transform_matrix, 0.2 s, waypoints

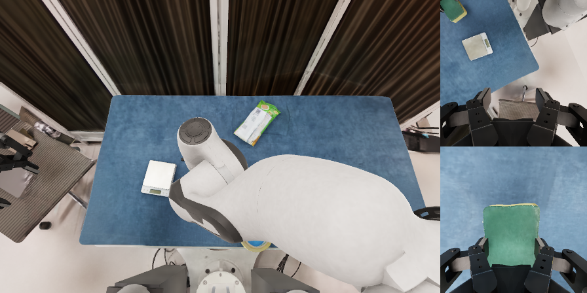R 401 44 89, -1 -1 -100, -99 -11 1, 55. L 281 358 432, 0 0 -100, -89 46 0, 60. Camera 194 -12 846, 38 2 -92, 3 -100 0
right matrix: 0.112 -0.994 -0.014 0.401 -0.994 -0.112 -0.009 0.044 0.007 0.015 -1.000 0.089; gripper: 0.055
left matrix: -0.459 -0.888 0.000 0.281 -0.888 0.459 0.000 0.358 0.000 0.000 -1.000 0.432; gripper: 0.060

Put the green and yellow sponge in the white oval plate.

right matrix: 0.147 -0.989 -0.004 0.368 -0.989 -0.147 -0.001 -0.051 0.000 0.004 -1.000 0.100; gripper: 0.015
left matrix: -0.459 -0.888 0.000 0.281 -0.888 0.459 -0.001 0.358 0.001 0.000 -1.000 0.432
